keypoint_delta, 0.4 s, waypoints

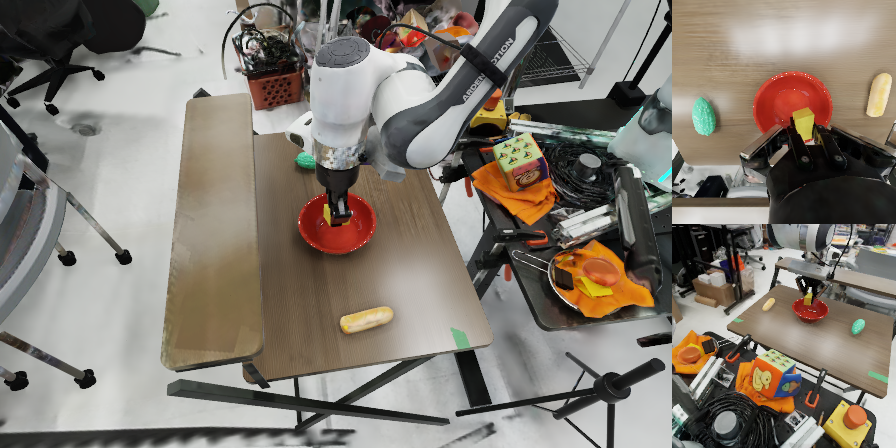R -2 626 487, -3 100 0, 15 0 -99, 27. Camera 711, 0 80 60, 100 0 0

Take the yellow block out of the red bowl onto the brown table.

R513493501512501474503501527
